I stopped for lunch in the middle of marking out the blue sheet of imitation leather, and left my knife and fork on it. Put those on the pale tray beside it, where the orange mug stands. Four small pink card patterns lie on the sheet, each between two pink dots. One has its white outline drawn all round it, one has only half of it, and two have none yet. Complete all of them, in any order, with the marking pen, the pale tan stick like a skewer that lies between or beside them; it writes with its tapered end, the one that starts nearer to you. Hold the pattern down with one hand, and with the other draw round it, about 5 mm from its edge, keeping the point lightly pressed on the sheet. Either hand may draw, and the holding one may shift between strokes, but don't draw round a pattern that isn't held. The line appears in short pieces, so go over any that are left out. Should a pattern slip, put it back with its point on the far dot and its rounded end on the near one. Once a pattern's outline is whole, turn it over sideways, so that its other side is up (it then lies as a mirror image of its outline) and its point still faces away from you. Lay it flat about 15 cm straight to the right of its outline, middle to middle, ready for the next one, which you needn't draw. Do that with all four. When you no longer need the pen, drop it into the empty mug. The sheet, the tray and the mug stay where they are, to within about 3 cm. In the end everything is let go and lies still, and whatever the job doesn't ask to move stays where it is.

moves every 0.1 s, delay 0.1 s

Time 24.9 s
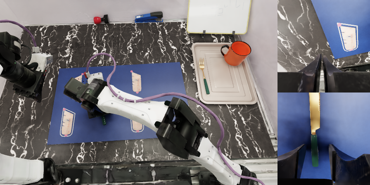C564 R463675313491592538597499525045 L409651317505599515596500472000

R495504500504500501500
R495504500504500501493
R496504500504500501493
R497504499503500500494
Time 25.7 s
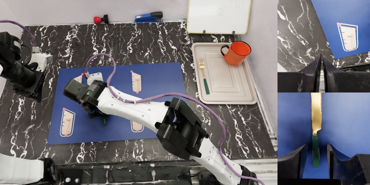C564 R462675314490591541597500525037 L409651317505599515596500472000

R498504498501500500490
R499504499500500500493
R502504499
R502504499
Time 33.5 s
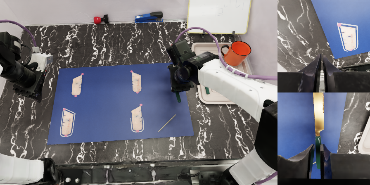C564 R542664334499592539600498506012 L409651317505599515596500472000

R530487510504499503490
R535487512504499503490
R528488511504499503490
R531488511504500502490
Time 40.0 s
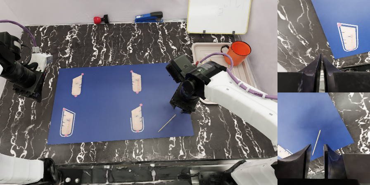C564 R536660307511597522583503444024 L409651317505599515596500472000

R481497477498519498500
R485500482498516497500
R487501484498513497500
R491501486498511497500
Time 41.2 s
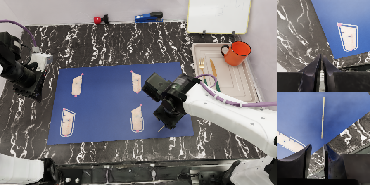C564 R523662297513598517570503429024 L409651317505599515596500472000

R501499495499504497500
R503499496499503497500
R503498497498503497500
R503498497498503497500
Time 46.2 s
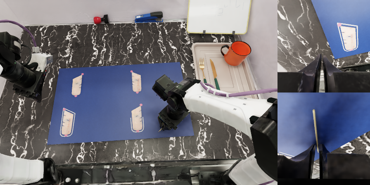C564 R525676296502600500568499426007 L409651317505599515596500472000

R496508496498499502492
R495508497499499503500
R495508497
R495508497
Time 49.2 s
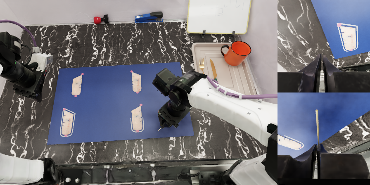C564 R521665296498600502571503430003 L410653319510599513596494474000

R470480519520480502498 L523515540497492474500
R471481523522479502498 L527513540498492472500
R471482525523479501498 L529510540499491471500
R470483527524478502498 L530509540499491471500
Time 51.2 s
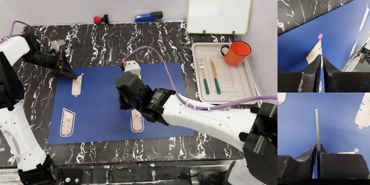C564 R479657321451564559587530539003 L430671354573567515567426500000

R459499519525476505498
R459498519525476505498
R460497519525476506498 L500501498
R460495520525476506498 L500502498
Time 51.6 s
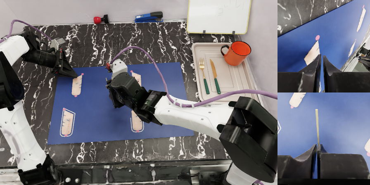C564 R468659325436552556573521565003 L430670354574566515567425500000

R459491521526476507498 L499502498
R459486522526477508498 L499502498
R459482524527477510498 L500502498
R461483524526478510498 L500501498
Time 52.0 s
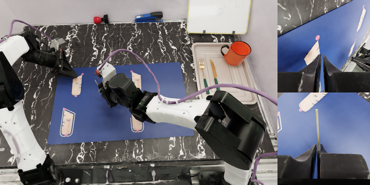C564 R459661329423541549558510581003 L430670354574566515567425500000

R464486521524480509498 L500501498
R468489518522482508498 L500502498
R477488513517487507498 L500501498
R480489511515489507498 L500501498
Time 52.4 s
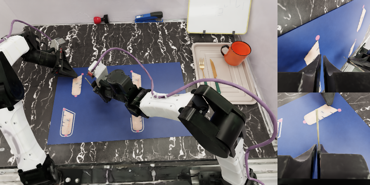C564 R452662333416533542545501589003 L430670354574566515567425500000

R483490510514491507498 L500501498
R483491511513492507498 L500501499
R485495511512492507498 L500501499
R486496511512493506498 L500501499
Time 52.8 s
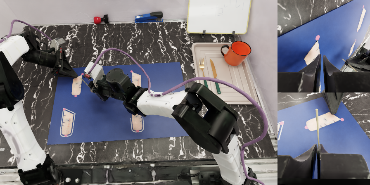C564 R449662334412529537538496592003 L430670354574566515567425500000

R487494511512493506498
R487494511512493506498
R489492509510495506498
R492491508508496506498
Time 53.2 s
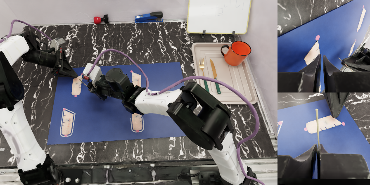C564 R447663335410526534533492594003 L430670354574566515567425500000

R495492507507498506498
R495491507506498506498
R496492507506499505498
R496493507506499505498
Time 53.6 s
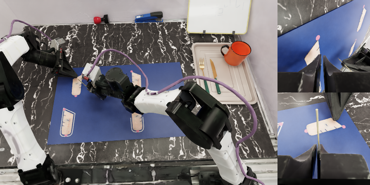C564 R446663335409525533532491594003 L430671354573566515567426500000

R497494507505500504498
R497493505504500504498
R497493503503500503498
R497493501502500502498
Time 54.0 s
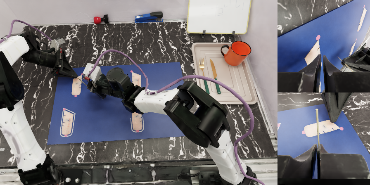C564 R446662337408521534532488594003 L430671354573566515567426500000

R498496500
hold
R501502499
R501503499
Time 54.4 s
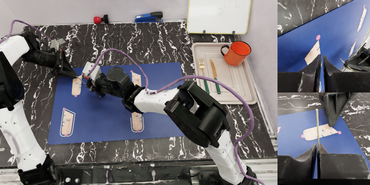C564 R445661337408519534532487594003 L430671354573566515567426500000

R501503499
R501503499
R501502499
R501502499
R501503499
R501503499
R501502499
R501502499
R501502499
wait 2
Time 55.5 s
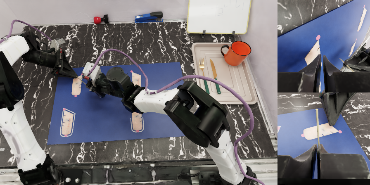C564 R445661337408520534532488594003 L430671354573566515567426500000

hold
R486501503 L499506498
R471502505 L498512496499500499500
R468502506 L498513496
R462506505498501499498 L497514499
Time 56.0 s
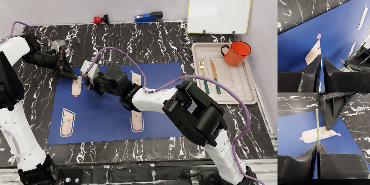C564 R439660340408519534532487594003 L430673352574566513567425501000

R460510501497501498498 L496515501
R465508502497501499498 L496515501
R464509502496502499498 L495517501500499501500
R463511502495502498498 L494518500
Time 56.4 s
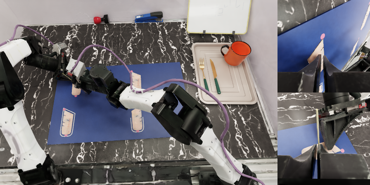C564 R428661341408519534532487594003 L431675351574566513567425501000

R467508504496502498498 L493516501
R476513500496502498498 L490519501500499504500
R486520496496501498498 L487524500499500507500
R493524497496502499498 L485529500499501509500
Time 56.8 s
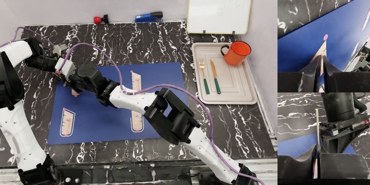C564 R421663342408520534532487594003 L431676351574566513566425501000

R496525498497502500498 L482534499499502511500
R500531496496501497498 L483533500499502511500
R502534494495501496498 L483533500499501511500
R503530480494499495498 L483533500499501511500
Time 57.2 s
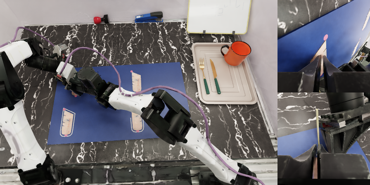C564 R421668342409522535533488594003 L431676351574566513566425501000

R504530466492498494498 L483532500499501511500
R506529459492498494498 L483533499499501511500
R507530454491498492498 L483533499499501511500
R506529453491497491498 L483533500499501511500
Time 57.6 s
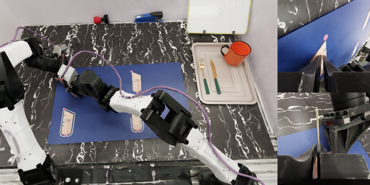C564 R422668338409520535533487593003 L431676351574566513566425501000

R506529455491498492498 L483533499499501511500
R511530465491499491498 L483533499499501511500
R517531473491501491498 L483533500499501511500
R519531478491501491498 L483533499499501511500
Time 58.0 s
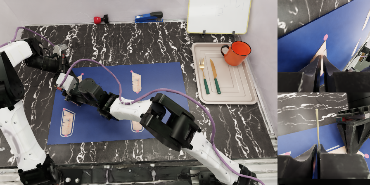C564 R423668330408520535532487594003 L431676351574566513566425501000

R520531479491501491498 L483533499499501511500
R528530490492501491498 L483533499499501511500
R537529501493502491498 L483533499499501511500
R533529503493502491498 L483533499499501511500
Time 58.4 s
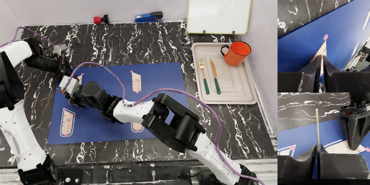C564 R427668328408520535533487594003 L431676351574566513566425501000

R534528503493502491498 L483533500499501511500
R535528503494502491498 L483533499499501511500
R536525510495502491498 L483533499499501511500
R534523518496503492498 L483533499499501511500
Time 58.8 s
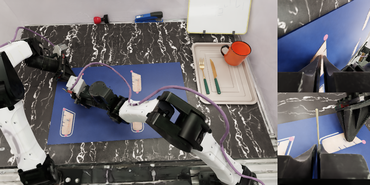C564 R433668329408520534532488594003 L431676351574566513566425501000

R522515512497501494498 L483532500499501511500
R512508503498499497498 L483533499499501511500
R505495498499498498498 L483533499499501511500
R501481497500498499498 L483533500499501511500
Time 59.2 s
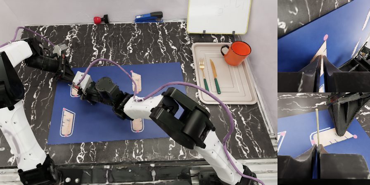C564 R436668332408520535533488594003 L431676351574566513566425501000

R500482513 L483533500499501511500
R499483528 L483533499499501511500
R497483537 L483533499499501511500
R498492540 L483533499499501511500
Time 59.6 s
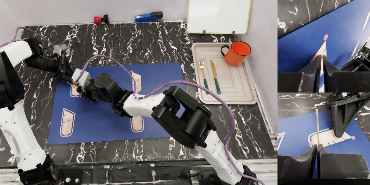C564 R435663338408519535533488594003 L431676351574566513566425501000

R500512533 L483533500499501511500
R500529516498498496498 L483533499499501511500
R500531504498497496498 L483533499499501511500
R501531496497497496498 L483533499499501511500
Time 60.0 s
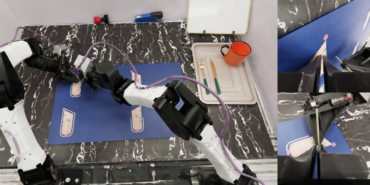C564 R436668347409522536534489593003 L431676351574566513566425501000

R503530494497498495498 L483533499499501511500
R500527480495497495498 L483533500499501511500
R497527465493497494498 L483532500499501511500
R498527463493497494498 L483533500499501511500
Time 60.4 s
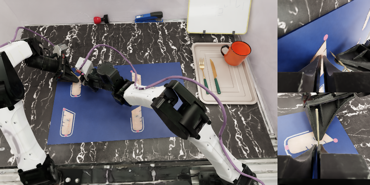C564 R436668347409521536534488593003 L431676351574566513566425501000

R499527458492497493498 L483533499499501511500
R501528456491497492498 L483533500499501511500
R504527457490497492498 L483533500499501511500
R506527459490498492498 L483533500499501511500
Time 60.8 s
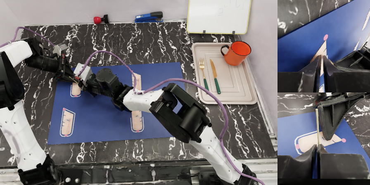C564 R435668339408520535533487594003 L431676351574566513566425501000

R507527460490498492498 L483533499499501511500
R507527461491499492498 L483533499499501511500
R503524465491499494498 L483533499499501511500
R499520470492498495498 L483533500499501511500
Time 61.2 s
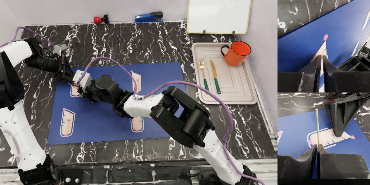C564 R435668332408520535532487594003 L431676351574566513566425501000

R500514483494500496498 L483533499499501511500
R503508493496502498498 L483533500499501511500
R502493497497502499498 L483532500499501511500
R499478497498501501498 L483533499499501511500
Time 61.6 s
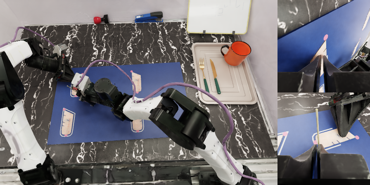C564 R435668331408520534532487594003 L431676351574566513566425501000

R497464498499501502498 L483533499499501511500
R497465498 L483533500499501511500
R505467504 L483533499499501511500
R512469509501500504498 L483533499499501511500
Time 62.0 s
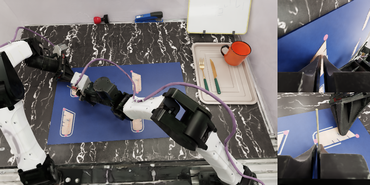C564 R436667331409523534532488594003 L431676351574566513566425501000

R517473512501500503498 L483533499499501511500
R520478512 L483533500499502511500
R517480510 L483533500499501511500
R512480508502498503498 L483532499499501511500
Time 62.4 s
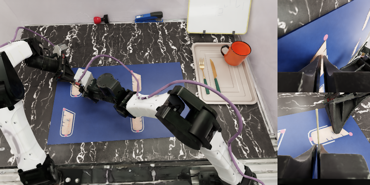C564 R440666335410524536534489593003 L431676351574566513566425501000

R508479505502498503498 L483533499499501511500
R506477505503497504498 L483533499499501511500
R507476505503498504498 L483533499499501511500
R508476506503498504498 L483533499499501511500
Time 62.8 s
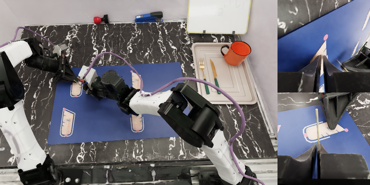C564 R443666336409524534533490594003 L431676351574566513566425501000

R508476507504499504498 L483533500499501511500
R506474506504498504498 L483532500499501511500
R503474504504498504498 L483533499499501511500
R501474501504498504498 L483533499499501511500
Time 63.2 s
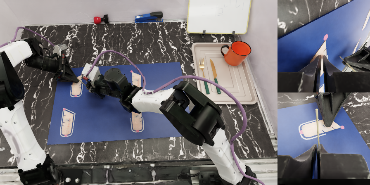C564 R445666338409524534533490594003 L431676351574566513566425501000

R500474500504499504498 L483532500499501511500
R500474500504499504498 L483533499499501511500
R500474500504499504498 L483533499499501511500
R500476500504499504498 L483533500499501511500
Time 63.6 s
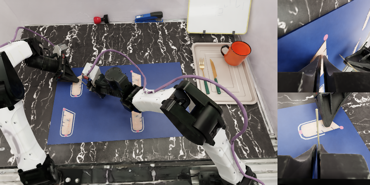C564 R445664338409523534533489594003 L431676351574566513566425501000

R500484500503499503498 L483533499499501511500
R500495500 L483532500499501511500
R501504501 L483532500499501511500
R501508501 L483533499499501511500
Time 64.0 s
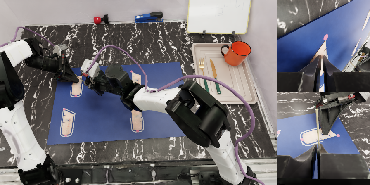C564 R444658338408519534532487594003 L431676351574566513566425501000

R501507501 L483533500499501511500
R500506501 L483533499499501511500
R500506500 L483533499499501511500
R500506500 L483532500499501511500
R500506500 L483533500499501511500
R500506500 L483533500499501511500
R500506500 L483532500499501511500
R500506500 L483533499499501511500
R500506500 L483533499499501511500
R500506500 L483533500499501511500
R500506500 L483533499499501511500
R500505500 L483532500499501511500
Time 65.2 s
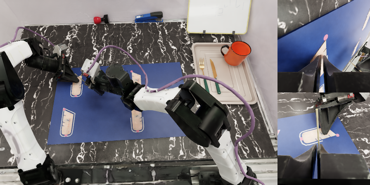C564 R444659338408519534532487594003 L431676351574566513566425501000

R500503500 L483533499499501511500
L483533500499501511500
L483533499499502511500
L483533500499501511500
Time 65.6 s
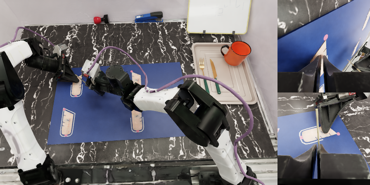C564 R444660338408520534532488594003 L431676351574566513566425501000

R501499502497498502498 L488521504501501507500
R502499505493496505498 L494509508502500503500
R503498508490495508498 L495499508502499502500
R502497510488494510498 L496491509503499500500
R499493506490495509498 L495481508503499501500
R494486501494496507498 L494471508504499501500
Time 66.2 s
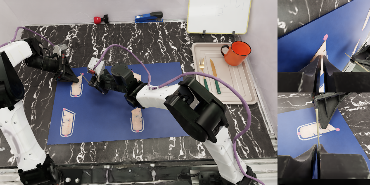C564 R448664342406519530530498595003 L431676351574566513566425501000

R492483497497496506498 L496470505510498503500
R492482498499497505498 L497471500517498505500
R492483499500498505498 L498471494524498507500
R492484499500499504498 L496471495529497509500
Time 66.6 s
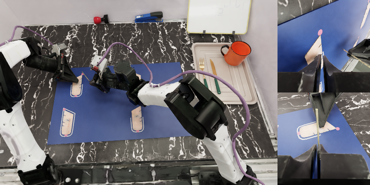C564 R448663342405518527528501596003 L432672347573566516567426497000

R494486500500499503498 L494476502532497510500
R496492499 L492482507533497510500
R498496498 L490487510533496510500
R499499499 L490489510533496510500
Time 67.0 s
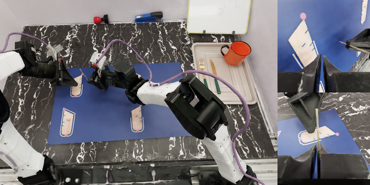C564 R446660342405515527527502596003 L433668341568565534573435479000

L489487510534496510500
L489484511535496510500
L489483513536496510500
L489483513536496510500
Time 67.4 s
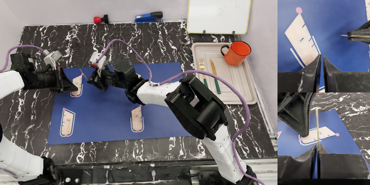C564 R446659342405514527527502596003 L433669337564560548577445467000

L489483514536496510500
L489482515536496510500
L489484516531496508500
L489484517527496507500
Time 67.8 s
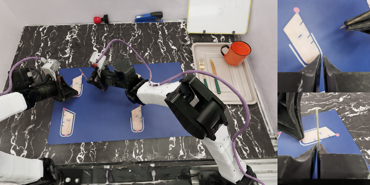C564 R446659342405515527527502596003 L433670334559550563581461455000

L489485517522497505500
L490486514519497504500
L491486512518497503500
L492488510517497503500
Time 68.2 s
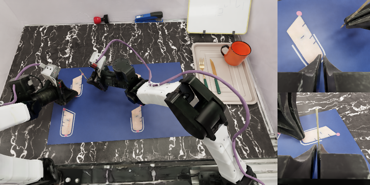C564 R446660342405515527527502596003 L432671334557545569582469452000

L493487510515498502500
L493485512513498502500
L493484513511498501500
L494485511508498500500
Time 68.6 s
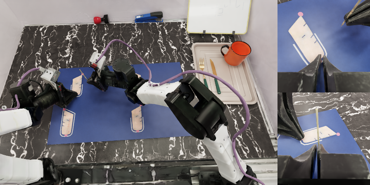C564 R446660342405515527527502596003 L432671334556541572583474451000

L495487509507498500500
L495488509506499500500
L496489508505499500500
L497492506504499500500
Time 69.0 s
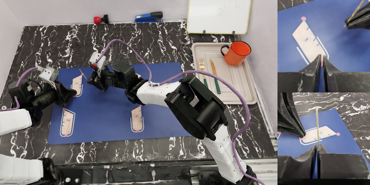C564 R446660342405515527527502596003 L431669336554539574584476451000

L499494504
L500495502
L500497501
hold
